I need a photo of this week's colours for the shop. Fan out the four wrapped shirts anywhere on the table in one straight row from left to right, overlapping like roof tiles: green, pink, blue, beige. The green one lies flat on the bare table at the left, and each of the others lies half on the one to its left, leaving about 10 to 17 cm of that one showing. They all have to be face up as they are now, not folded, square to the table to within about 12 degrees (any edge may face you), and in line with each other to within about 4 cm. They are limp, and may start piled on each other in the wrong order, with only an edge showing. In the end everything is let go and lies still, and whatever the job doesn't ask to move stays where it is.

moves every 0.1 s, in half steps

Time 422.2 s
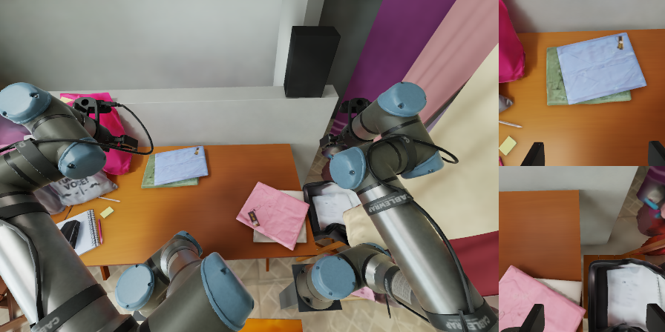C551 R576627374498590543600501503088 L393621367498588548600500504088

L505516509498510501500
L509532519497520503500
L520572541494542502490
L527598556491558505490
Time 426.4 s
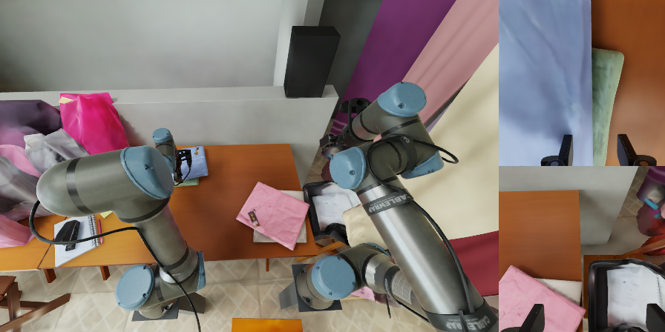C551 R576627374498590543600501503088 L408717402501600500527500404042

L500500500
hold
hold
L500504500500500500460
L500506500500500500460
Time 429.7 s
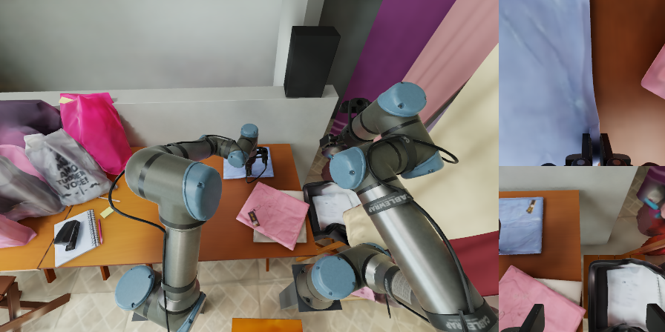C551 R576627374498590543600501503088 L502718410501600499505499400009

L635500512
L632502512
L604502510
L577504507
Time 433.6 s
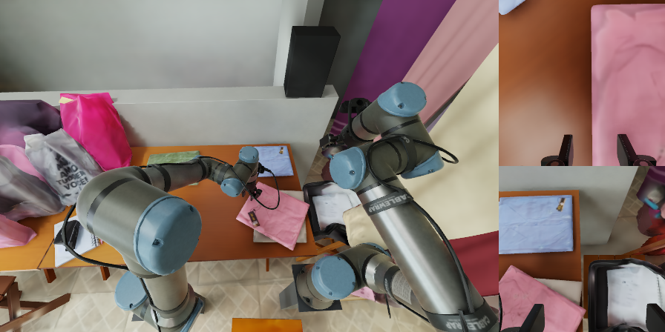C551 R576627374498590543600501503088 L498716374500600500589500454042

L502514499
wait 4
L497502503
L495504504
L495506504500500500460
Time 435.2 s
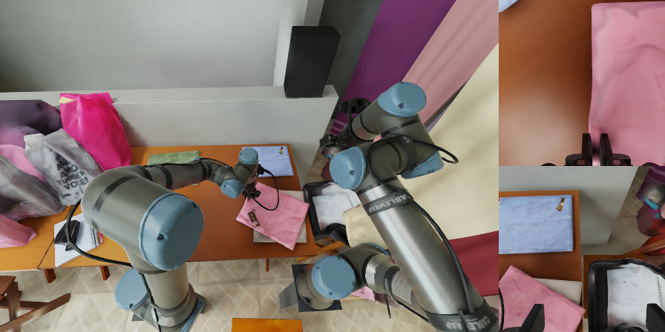C551 R576627374498590543600501503088 L498718374500600500589500454010

L496480493
L495460486
L493416471
L494388466
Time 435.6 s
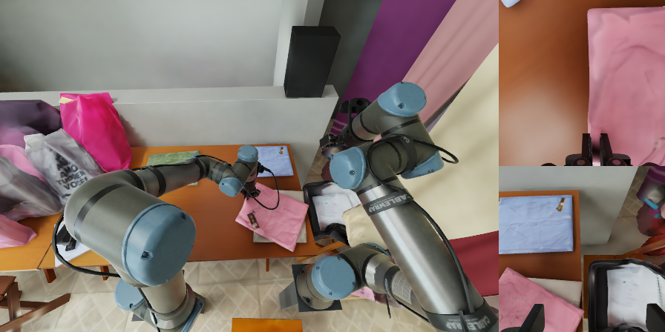C551 R576627374498590543600501503088 L497709370500600499589500454009

L490364458502498499491
L486364457
L473386454500496500491
L462408456500494500491
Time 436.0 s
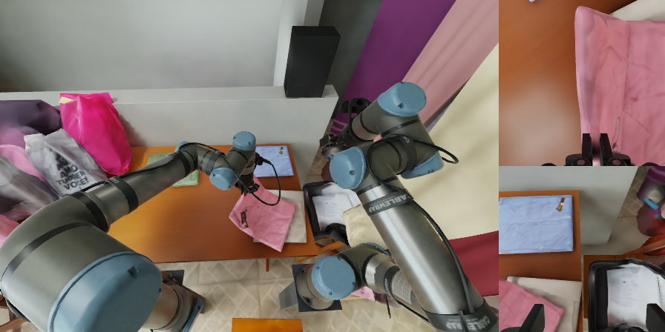C551 R576627374498590543600501503088 L494686362500600500590500456009

L430448460500490500491
L406470462500488500491
L377496469500482500491
L366506477500476500491
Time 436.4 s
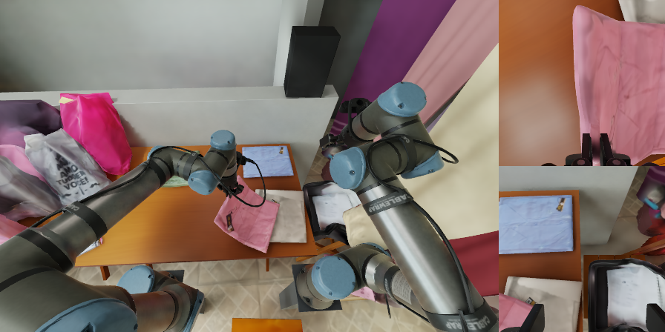C551 R576627374498590543600501503088 L476681356500600500593499464009

L356516490500466500491
L358518499500460500491
L367512523501452502491
L374508541501446502491
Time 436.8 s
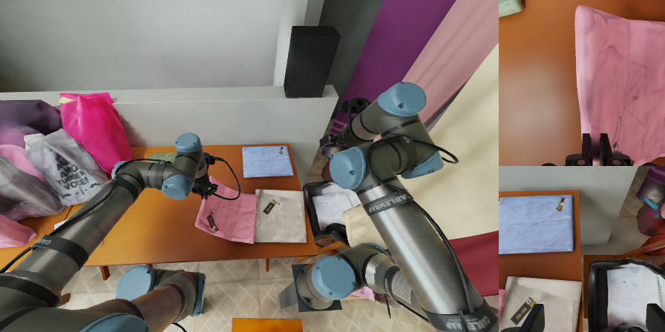C551 R576627374498590543600501503088 L450683357500600500600500490009

L398504581500448500491
L419504605500454500491
L450500631500472500491
L462500636500484500491
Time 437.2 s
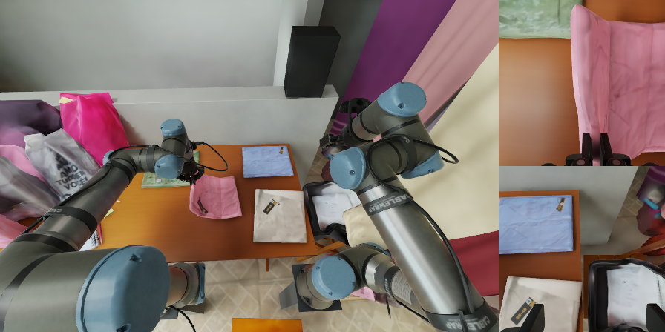C551 R576627374498590543600501503088 L437683377500600500599500516009

L475502641500498500491
L476502643500504500491
L476502643500512500491
L469502641500514500491
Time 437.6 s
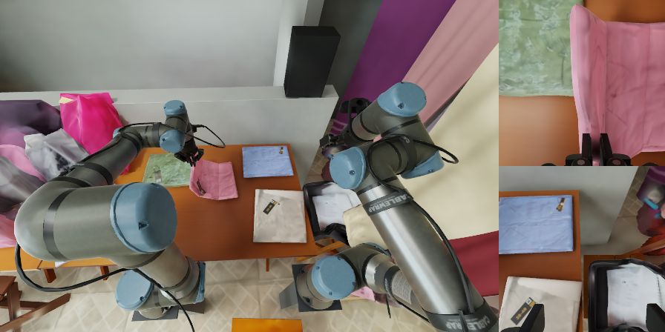C551 R576627374498590543600501503088 L432684404500600500599500512009

L460502628500514500491
L454502612500512500491
L439502582498508501491
L426502564
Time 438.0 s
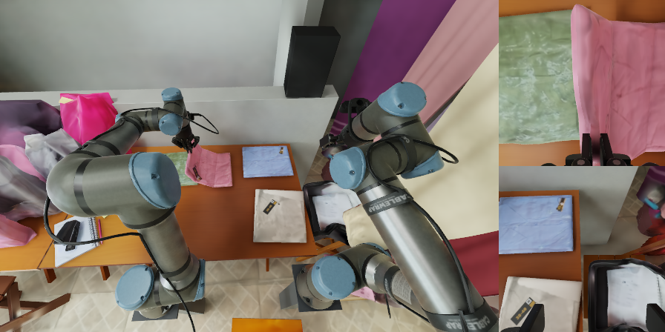C551 R576627374498590543600501503088 L423684423500600500600500505009

L407520536500502500491
L396540524
L392572507
L395592501
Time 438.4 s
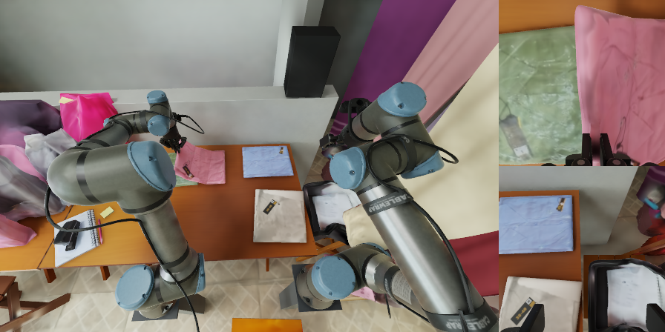C551 R576627374498590543600501503088 L404692427500600501600500505009

L407606494
L415610494
L441590496
L456570498
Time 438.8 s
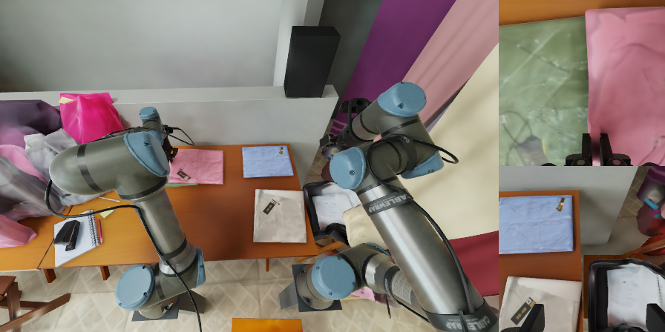C551 R576627374498590543600501503088 L390710427500600500600500505009

L480534499
L489516496
hold
hold
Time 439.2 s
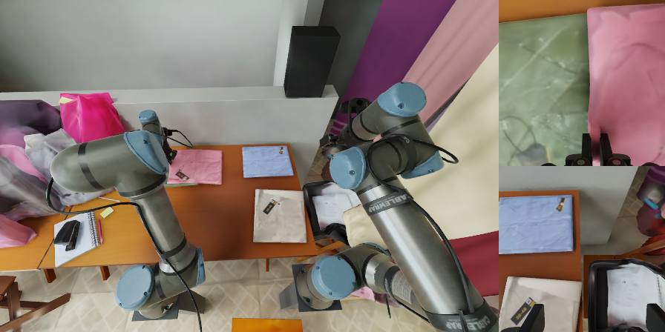C551 R576627374498590543600501503088 L389713426500600500600500505009

hold
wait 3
L500500500500500500533
L500498500500500500533
L511478501500500500533
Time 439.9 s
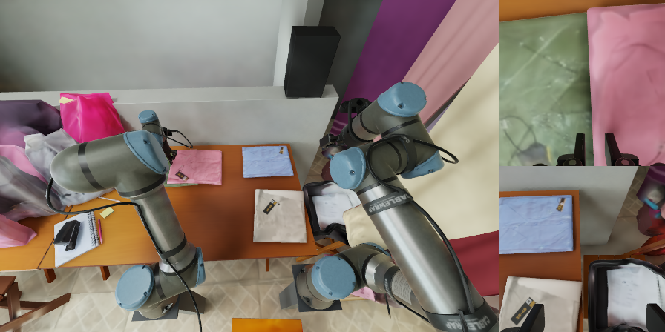C551 R576627374498590543600501503088 L389713426500600500600500505027

L521458503500500500522
L548444509501500502509
L567444513
L605458517506500500500
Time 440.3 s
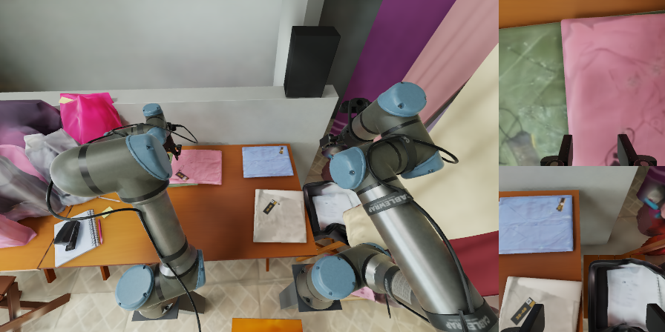C551 R576627374498590543600501503088 L398704427500600501600500505042

L628470522510500499500
L647482523513500499500
L646484521513500499500
L647486520513500499500
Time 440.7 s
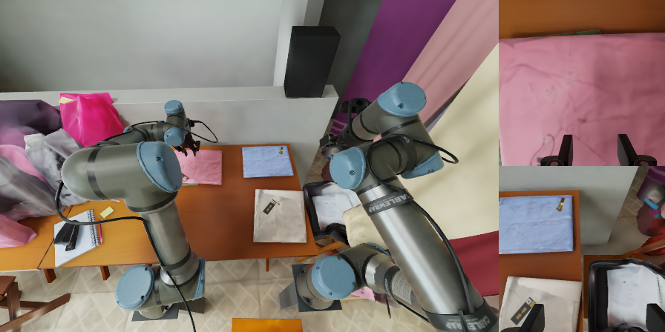C551 R576627374498590543600501503088 L424700432500600508600500505042

L647486520513500499500
L649486522511500501500
L646486524511500501500
L646486524511500501500
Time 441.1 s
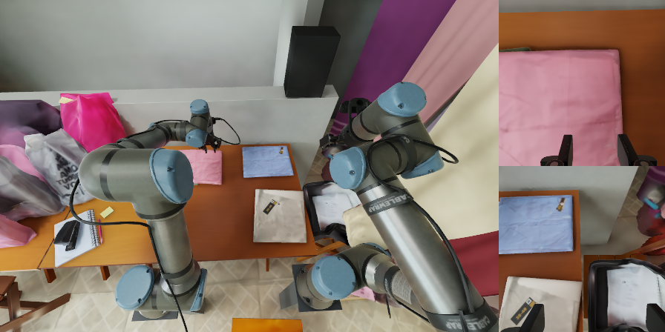C551 R576627374498590543600501503088 L451697435499599516600500505042

L647486523511500501500
L647486523511500501500
L647486523511500501500
L631488519511500501500
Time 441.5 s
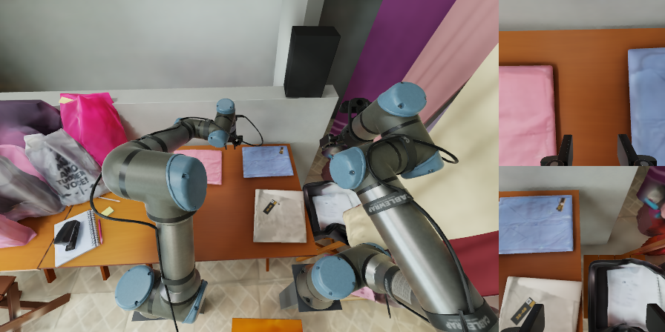C551 R576627374498590543600501503088 L477694439499597523600500505042

L616490518510500499500
L577494512506500500500
L550496509503500500500
L521500503
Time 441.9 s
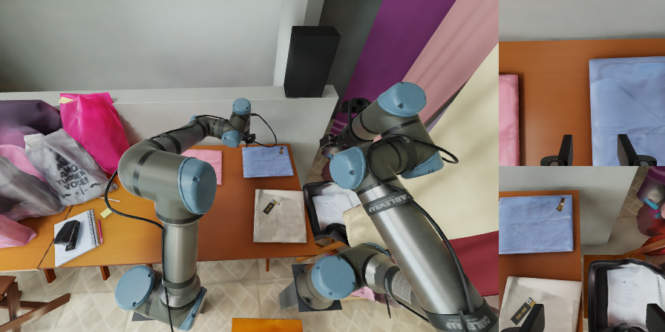C551 R576627374498590543600501503088 L491693442499596527600500505042

L511502501
hold
hold
L502524499494500500500
L503546497486500499500
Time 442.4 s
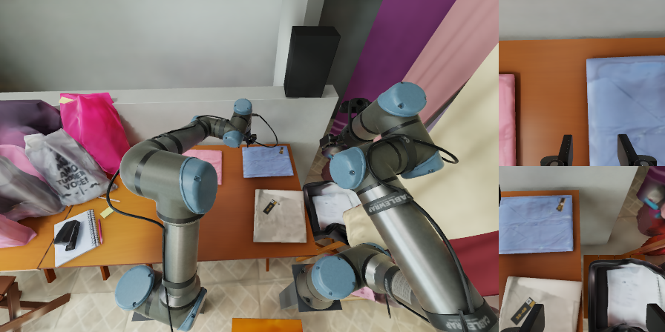C551 R576627374498590543600501503088 L492695441499597525600500505042

L505588496472498498500
L505612493462496499500
L505614493463496497500
L503596495472498498500
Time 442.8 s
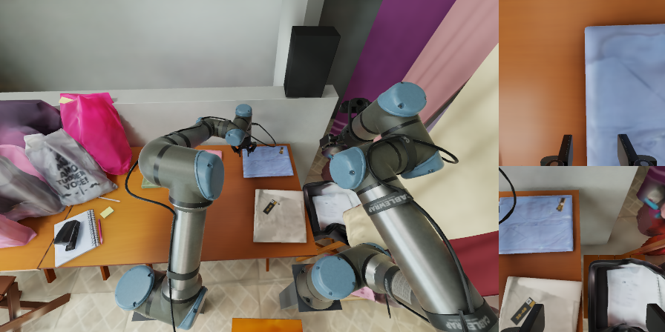C551 R576627374498590543600501503088 L493713440500600504600500507042

L502572499486498499500
L500560500
L500532500
L500516497
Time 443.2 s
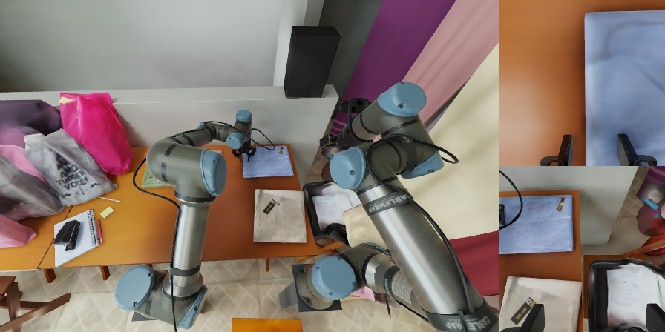C551 R576627374498590543600501503088 L493722440500600500600500507042

L500504497
L500504497
L500504497
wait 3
L500506497499500498460
L500508497499500498460
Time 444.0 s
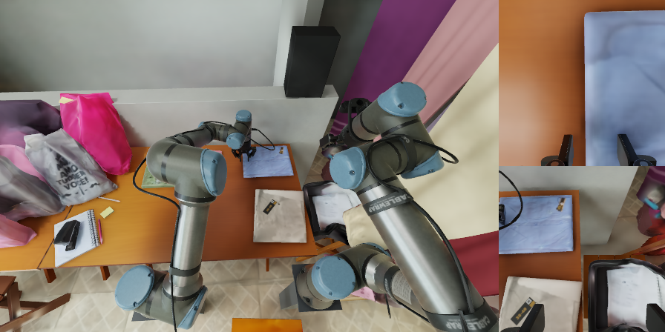C551 R576627374498590543600501503088 L493722440500600500600500507034

L500506497500500500460
L497508497498500501473
L499504493498502501489
L499504496498502501490
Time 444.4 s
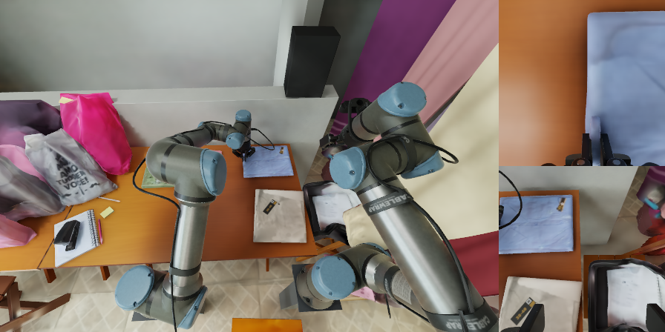C551 R576627374498590543600501503088 L492722440500600501600500507009

L499502496498500501490
L500504497498500501490
L502504499
L502504499
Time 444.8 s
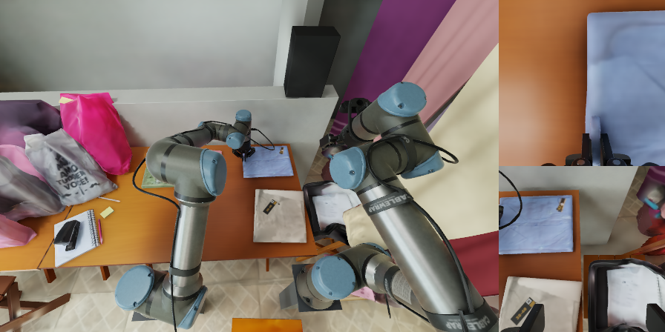C551 R576627374498590543600501503088 L492722440499600500600500507009

L502504499
L500480497
L499456496
L495418497500500497490
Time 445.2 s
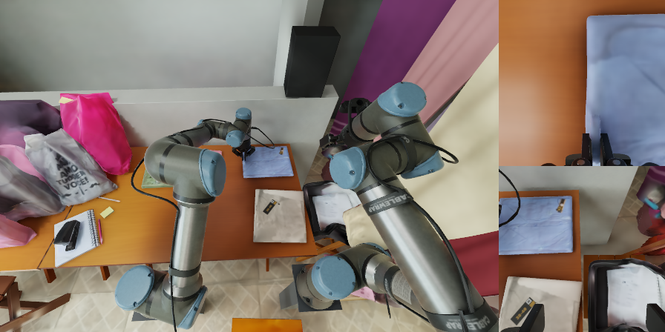C551 R576627374498590543600501503088 L492717439499600500600501507009

L490396498
L492376494
L495368491
L503380492
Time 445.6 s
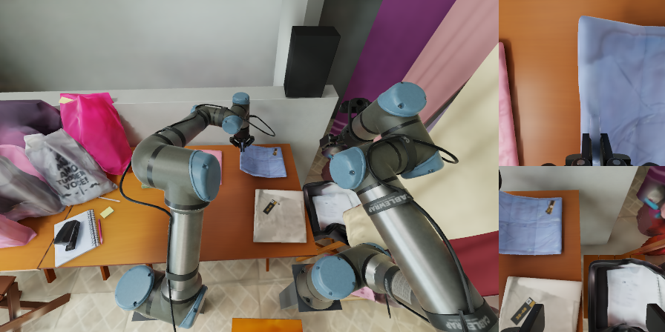C551 R576627374498590543600501503088 L491696438500600500600500507009

L510400494
L494440490
L472464490
L426488482500502500491
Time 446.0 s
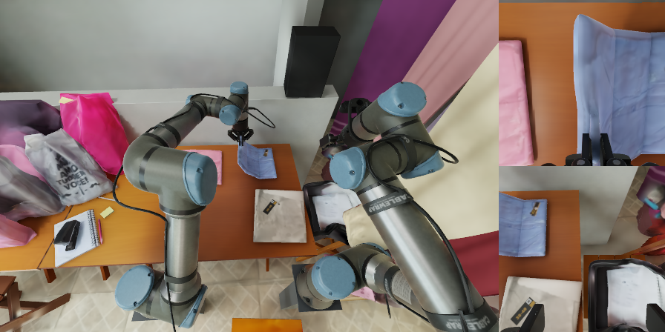C551 R576627374498590543600501503088 L488685436501600500600499507009

L399494479
L373498473500504500490
L367498472
L374498474
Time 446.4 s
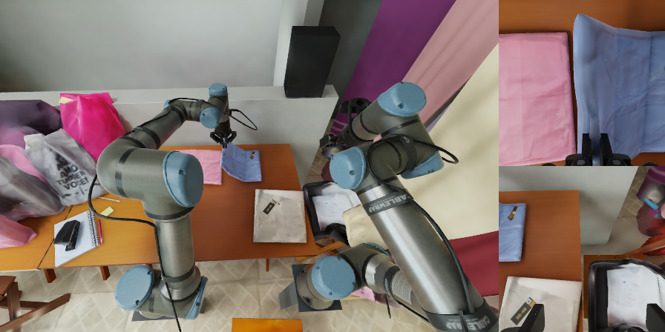C551 R576627374498590543600501503088 L465685431501600500600499505009

L388498478
L396508484
L393520490
L390546492
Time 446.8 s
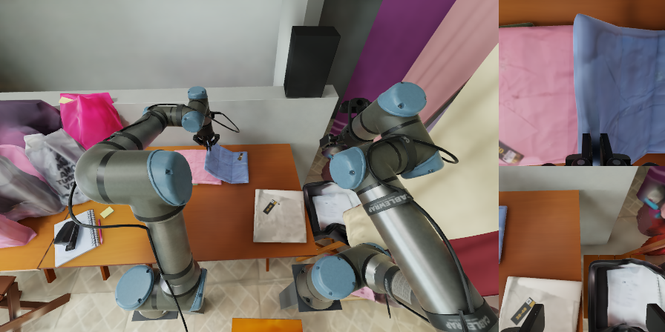C551 R576627374498590543600501503088 L448686429501600500600499505009

L388566494
L397586494
L410594497
L436582497
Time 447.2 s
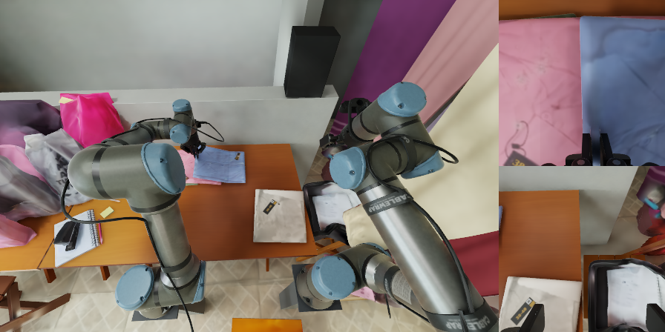C551 R576627374498590543600501503088 L427702428501600500600499505009

L455562497
L479532497
L490514498
hold
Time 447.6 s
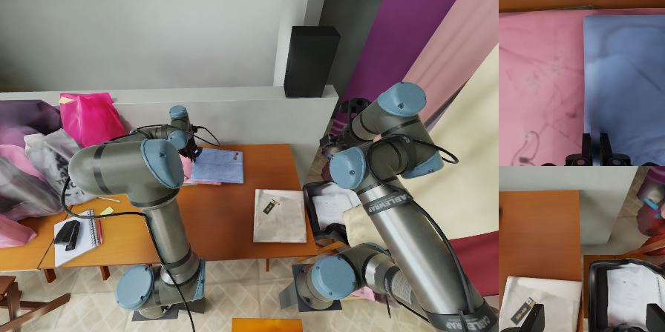C551 R576627374498590543600501503088 L423708428501600500600499505009

hold
hold
L500500500500500500533
L500500500500500500533
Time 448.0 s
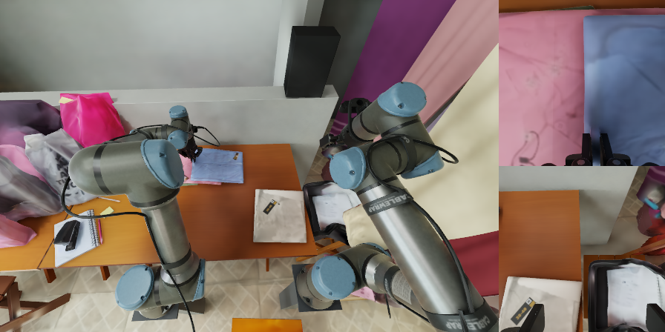C551 R576627374498590543600501503088 L423708428501600500600499505015

L508480493500500500533
L515460487500500500522
L534444473503500500509
L548444464
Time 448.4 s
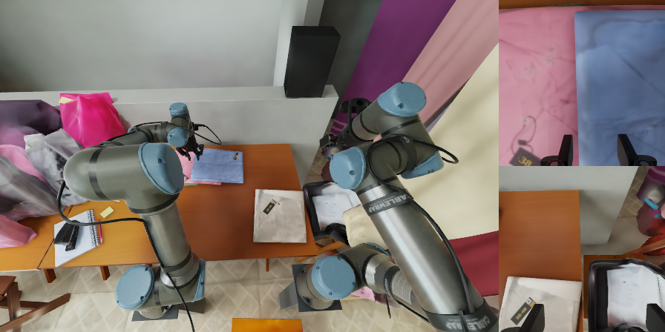C551 R576627374498590543600501503088 L427701424500600501600500505042

L579462439507502499500
L597478423510502499500
L613490410513502499500
L613490410513502502500
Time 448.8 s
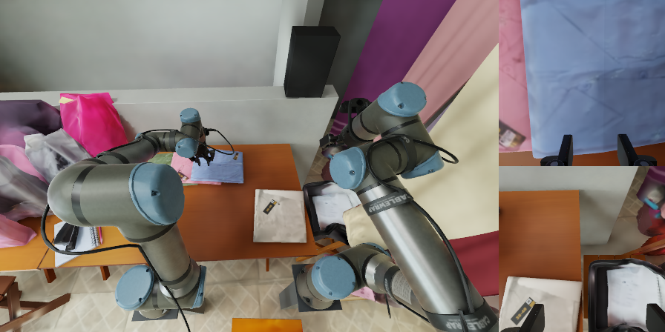C551 R576627374498590543600501503088 L442698412501600506600499504042

L614492409513502502500
L613490410513502499500
L613490410513502499500
L614490409513502499500
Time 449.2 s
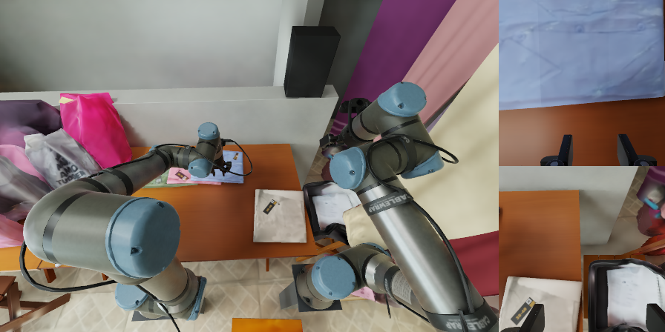C551 R576627374498590543600501503088 L465696393500599514600499502042

L614492409511502501500
L614492409513502499500
L614492409513502499500
L613492410513502499500
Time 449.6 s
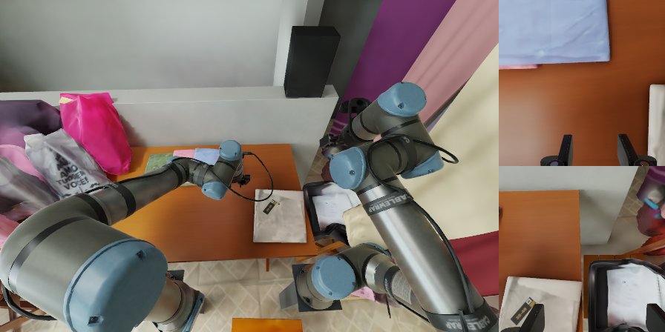C551 R576627374498590543600501503088 L487695376500598522600499501042

L599494419511502501500
L589494428510502499500
L559496452507500499500
L539496469
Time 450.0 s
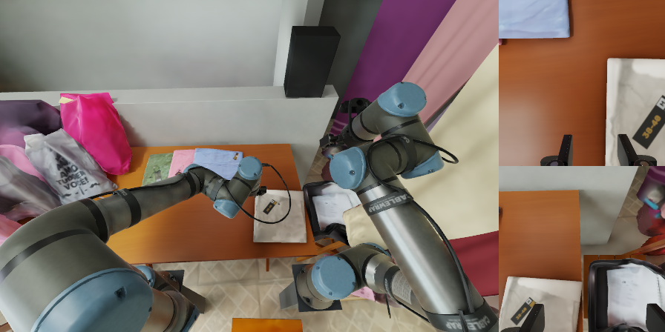C551 R576627374498590543600501503088 L501694364501596527600499500042

L515498490
L507498496
hold
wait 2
L500522500493500501500
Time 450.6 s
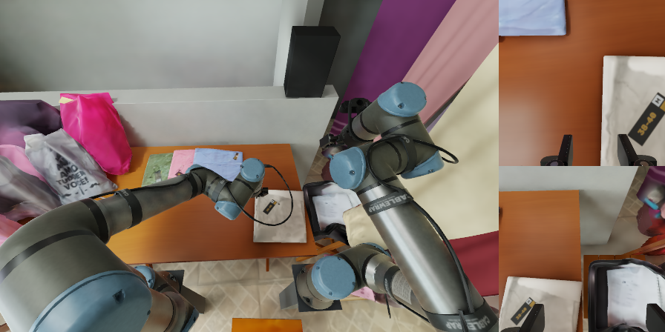C551 R576627374498590543600501503088 L502694363501596527600499500042

L502544499486500502500
L503586500472500501500
L504608499463500500500
L503610500465500499500
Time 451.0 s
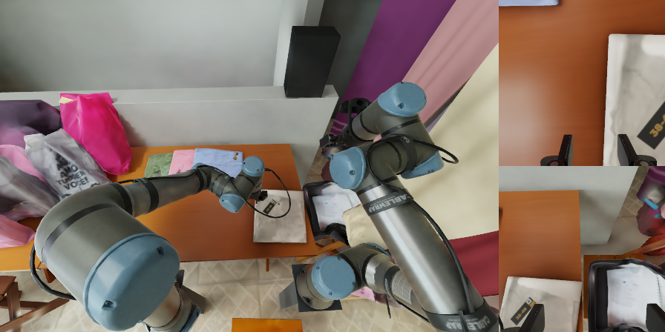C551 R576627374498590543600501503088 L503710363500600509600500500042

L502594499473500500500
L500570500486500499500
L502558499494498500500
L502534499500500500460
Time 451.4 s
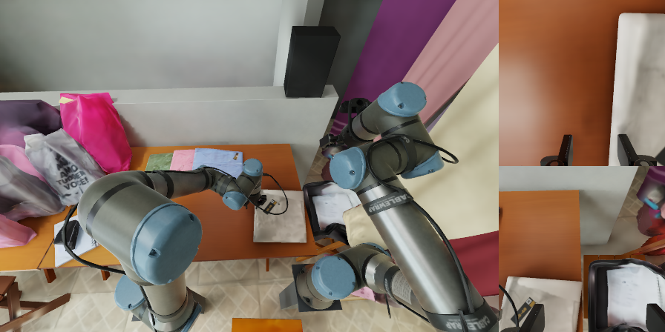C551 R576627374498590543600501503088 L503722363500600501600500501042

L500520497500500500460
L499506498500500500460
L497506497498500501474
L499504496498500501490
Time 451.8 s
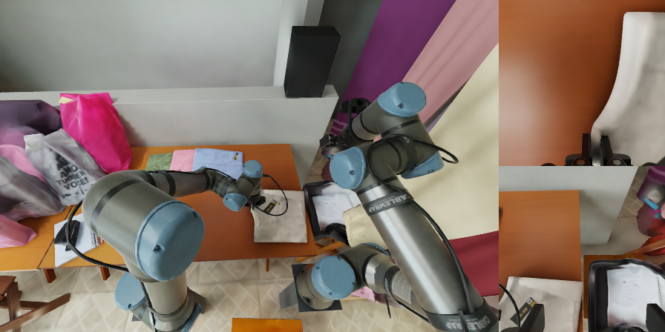C551 R576627374498590543600501503088 L503723364501600501600499501010

L499504496498500501490
L499504496498500501490
L499504496
L499504496
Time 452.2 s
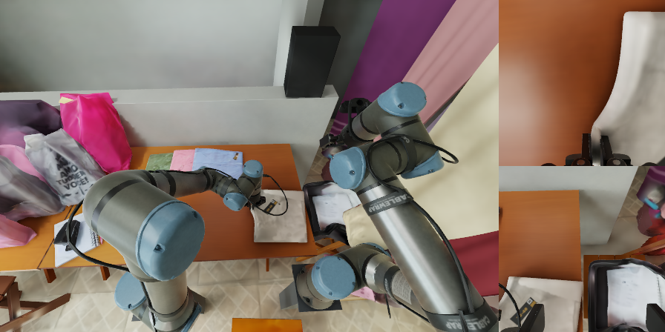C551 R576627374498590543600501503088 L503723364500600501600500501009

L499504496
L499504496
L499494520
L499484541
L497472585
L495464610
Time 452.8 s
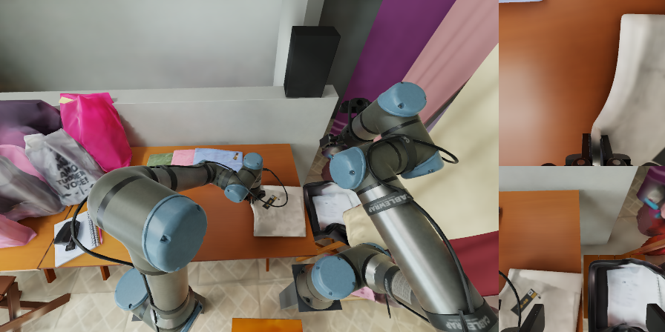C551 R576627374498590543600501503088 L503720373500600500600500501009

L490454631
L487448628500498500491
L481448628
L477450626
